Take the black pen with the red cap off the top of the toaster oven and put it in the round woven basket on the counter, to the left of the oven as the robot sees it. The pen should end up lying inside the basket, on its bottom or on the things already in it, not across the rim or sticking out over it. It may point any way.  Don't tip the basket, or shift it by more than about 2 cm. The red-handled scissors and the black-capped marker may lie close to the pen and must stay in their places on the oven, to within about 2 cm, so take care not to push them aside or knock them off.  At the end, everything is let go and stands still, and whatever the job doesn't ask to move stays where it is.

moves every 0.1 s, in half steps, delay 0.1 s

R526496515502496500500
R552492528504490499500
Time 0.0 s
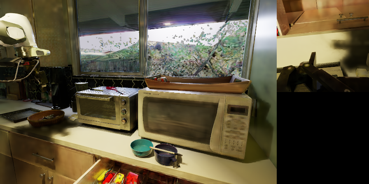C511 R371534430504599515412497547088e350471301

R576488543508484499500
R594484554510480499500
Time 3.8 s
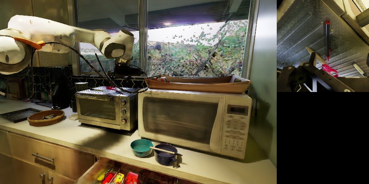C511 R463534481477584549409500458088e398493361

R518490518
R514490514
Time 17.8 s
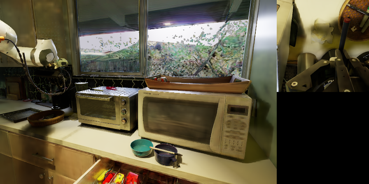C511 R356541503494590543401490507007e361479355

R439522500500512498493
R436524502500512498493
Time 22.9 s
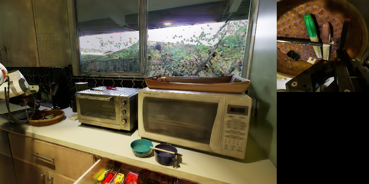C511 R299590520506590543406490534007e337510382

R500550534
R500542528
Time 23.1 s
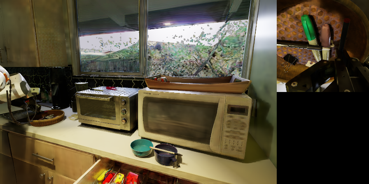C511 R299594522506590542407490534007e337515384

R499534526
R499526522
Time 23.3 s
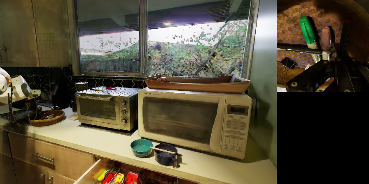C511 R299598523506590542407491534007e336518385

R501518520503500506493
R500516518503500506493
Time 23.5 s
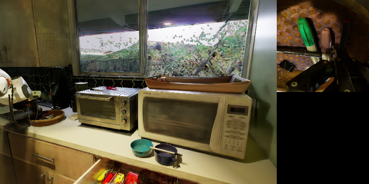C511 R299600524507590542407491534007e336520386

R500516518503500506493
R500518516503500506493
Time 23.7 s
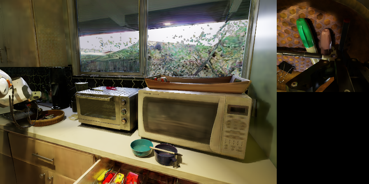C511 R299601524507590542407491534007e336521387

R500518516503500506493
R500514514503500506493
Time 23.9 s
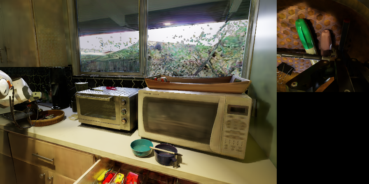C511 R299602524507590542407491534007e336522387

R500508514503498506493
R502502514503498506493
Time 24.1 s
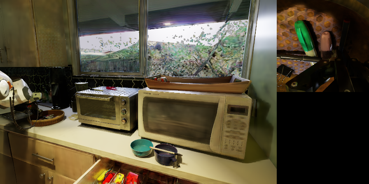C511 R299603525507591542407491535007e336523387

R502500512503498506493
R502500512503498506493
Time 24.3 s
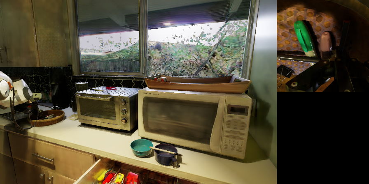C511 R299604525507591542407491535007e336523387

R499500510503498506493
R499502508503498506493
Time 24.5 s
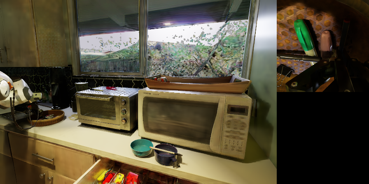C511 R299603525507590542407491535007e336523387

R499502506
hold
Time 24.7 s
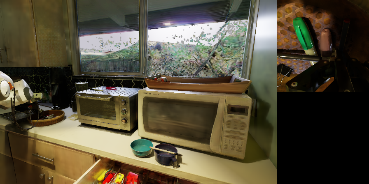C511 R300603526505590543407489535007e336523388

hold
R496500497
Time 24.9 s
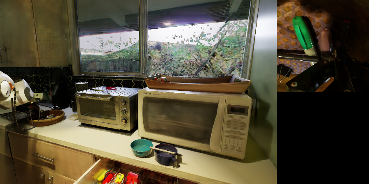C511 R300604527505590544407488534007e337524388

R496498497
R498500496
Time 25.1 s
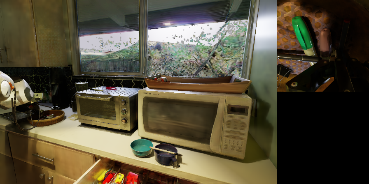C511 R299604526504590544407488534007e337524388

hold
hold
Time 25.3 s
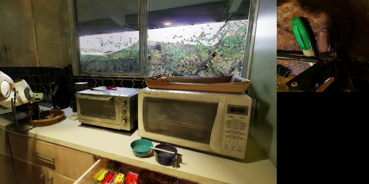C511 R299604526504590544407488534007e337524388

hold
R502498498500500500514
R502496498500500500511
